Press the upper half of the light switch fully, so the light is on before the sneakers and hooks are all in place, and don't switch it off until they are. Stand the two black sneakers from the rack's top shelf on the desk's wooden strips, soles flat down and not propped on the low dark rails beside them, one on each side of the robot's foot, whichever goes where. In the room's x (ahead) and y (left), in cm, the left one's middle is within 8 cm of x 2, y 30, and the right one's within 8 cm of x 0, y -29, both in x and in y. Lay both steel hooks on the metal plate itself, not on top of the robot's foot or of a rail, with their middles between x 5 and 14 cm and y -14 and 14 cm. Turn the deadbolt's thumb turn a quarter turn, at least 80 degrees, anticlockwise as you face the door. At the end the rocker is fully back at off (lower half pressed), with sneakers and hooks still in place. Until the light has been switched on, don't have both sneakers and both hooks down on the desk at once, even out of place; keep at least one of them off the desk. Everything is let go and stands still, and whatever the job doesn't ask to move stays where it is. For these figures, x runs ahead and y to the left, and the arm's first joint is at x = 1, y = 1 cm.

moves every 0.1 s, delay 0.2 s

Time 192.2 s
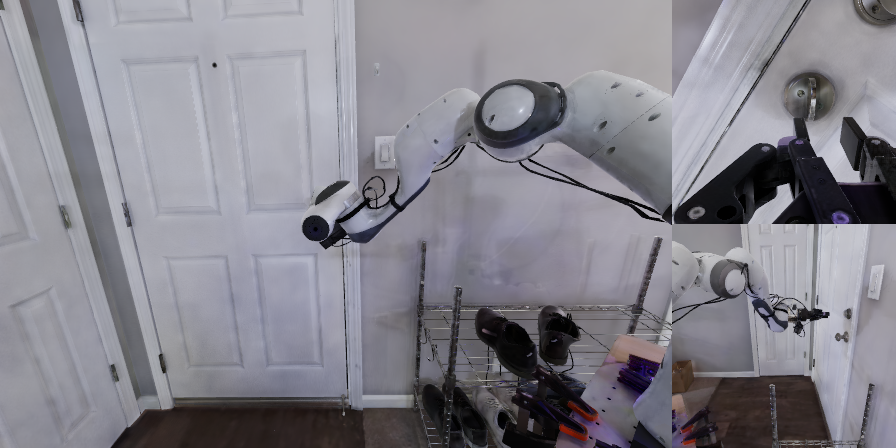C515 R490545499504501600416555502029e582490381

R497496498
R497497498
R498498498
R499498498
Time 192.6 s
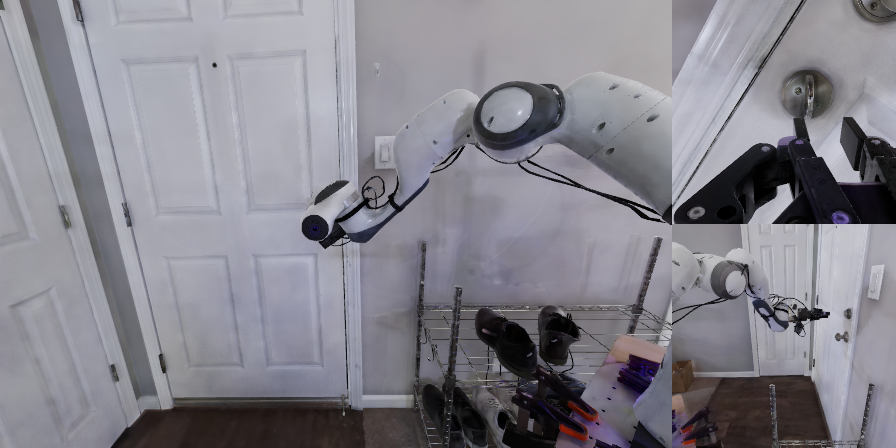C515 R489544499503501600417555502029e582491381

R500499499
hold
hold
hold
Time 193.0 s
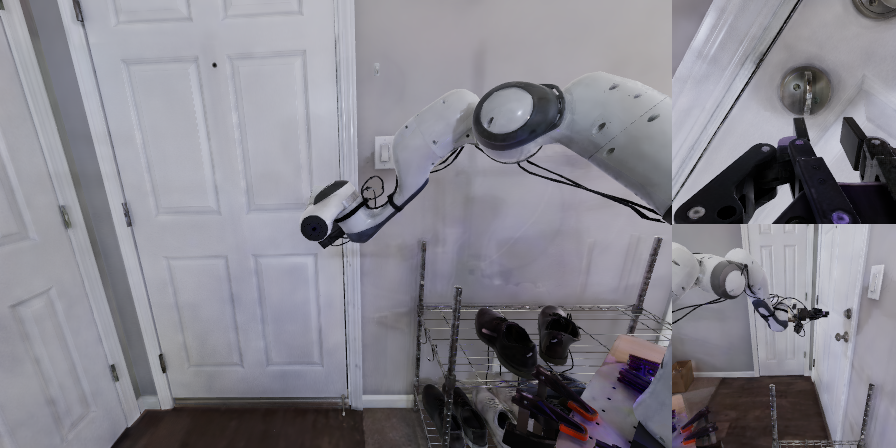C515 R489544499503501600417555502029e582491381

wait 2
R501500509
R501499518
R501500532
R501502544
R501504547
R500505547
R499505539
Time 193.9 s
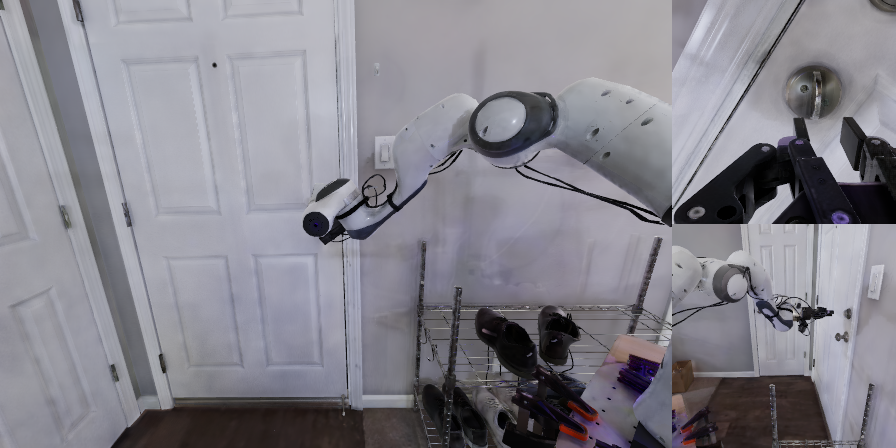C515 R490542506503500600416554502029e581495383

R497504532
R497504525
R497503522
R498503516
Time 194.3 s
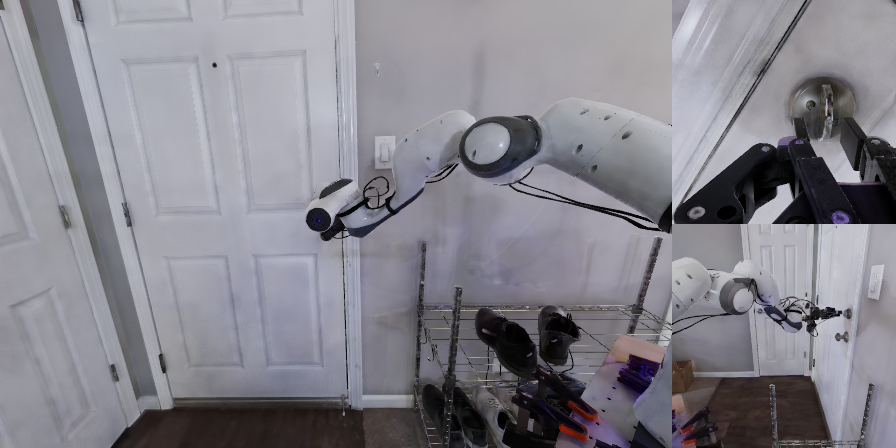C515 R490543516503500600416554502029e581503386

R499503512
R500504507500500500470
R500504504500500500470
R500503503499500499473
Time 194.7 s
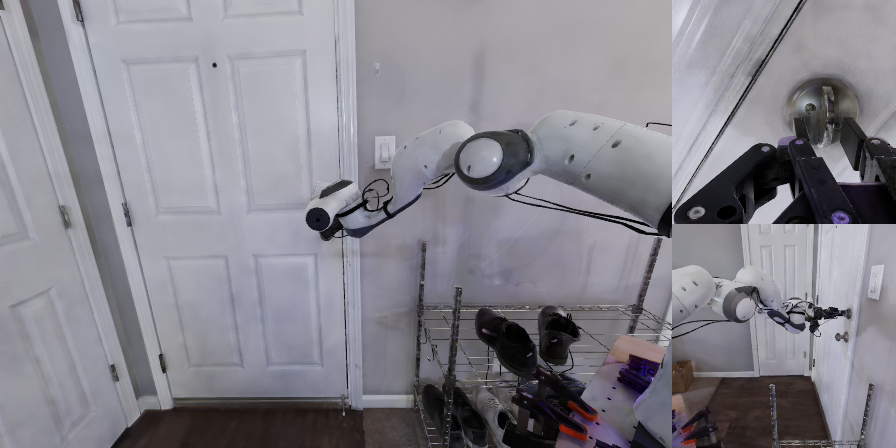C515 R490543520503500600416554502028e580509388

R500503503499500499483
R503500504500501499492
R504500504500501499494
R504500504500501493494
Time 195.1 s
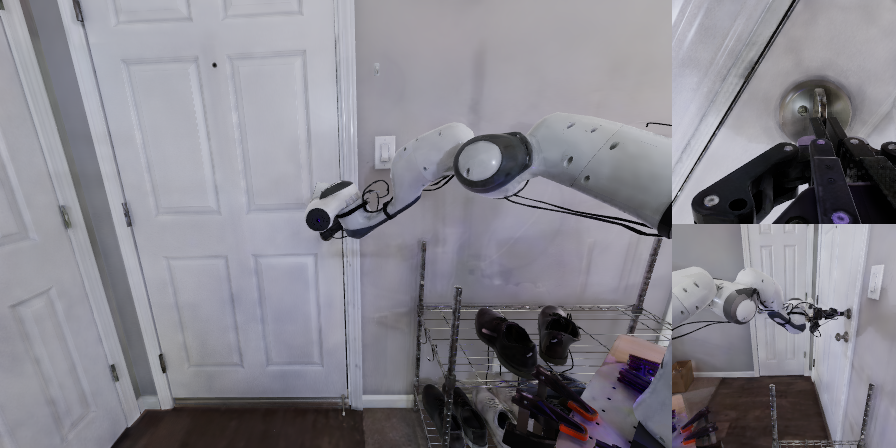C515 R489544520502501600416554501006e580510388

R504500504500501488494
R504500504500501476494
R504499503500501466494
R504499503499501457494
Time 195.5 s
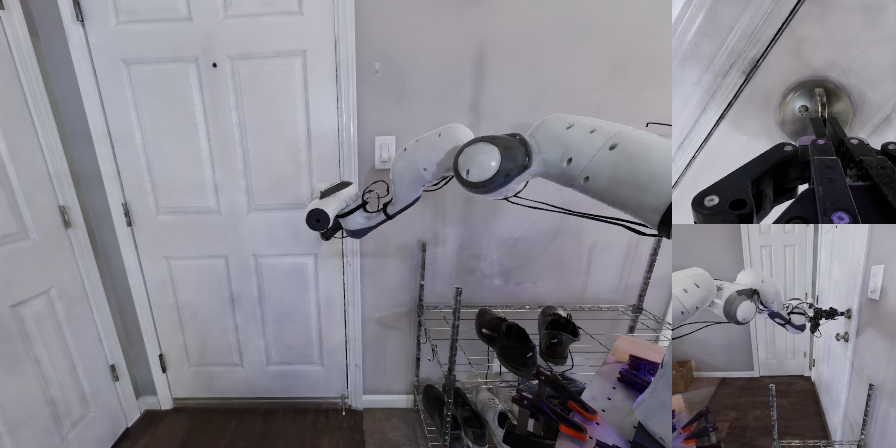C515 R489544520502500600420561501006e580510388

R504499503499501452494
R505499503499502450494
R505499503499502448494
R505499502499502448494
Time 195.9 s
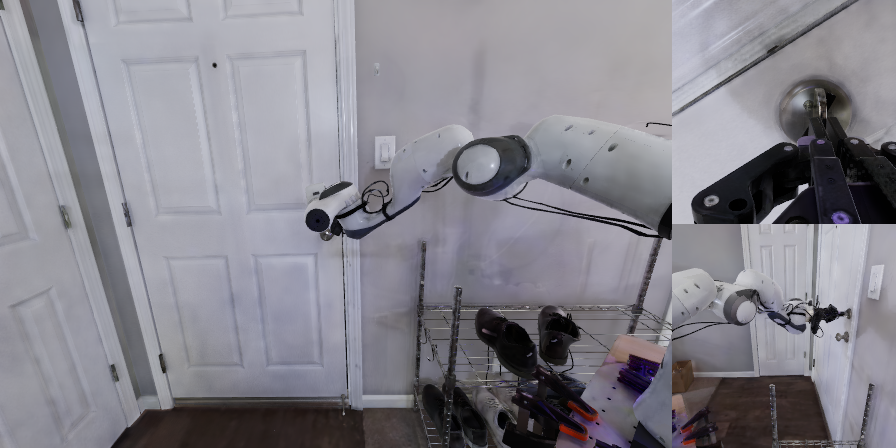C515 R489544520501500600453588501006e579511388

R505499502499502448494
R505499502499502451494
R505498503499502453494
R505498503499502460494
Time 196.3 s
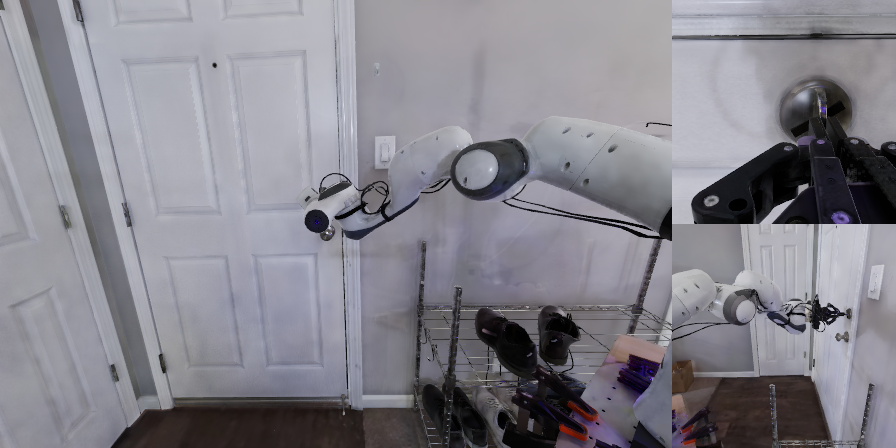C515 R489544520502500600505600500006e578512387

R505498503499502466494
R505498503499501475494
R505498503499501481494
R505498503499501489494
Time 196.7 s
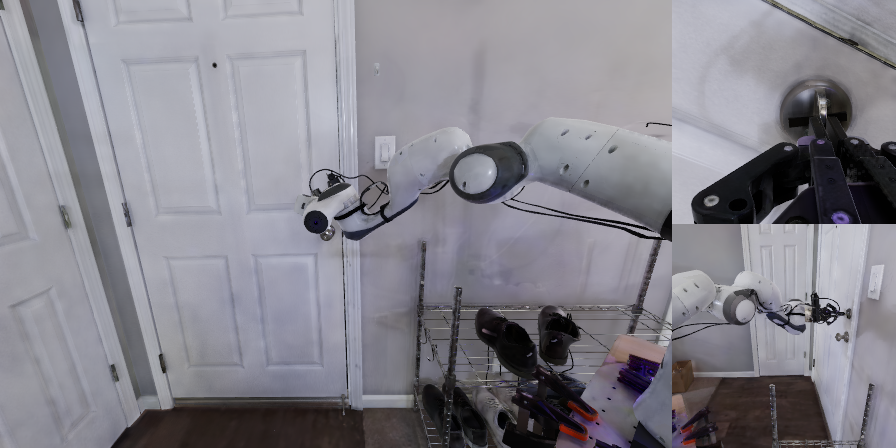C515 R489544520502500600545589499006e578512386

R505498502499501495494
R505497502500501497494
R505497502500501497494
R505498502500501497522
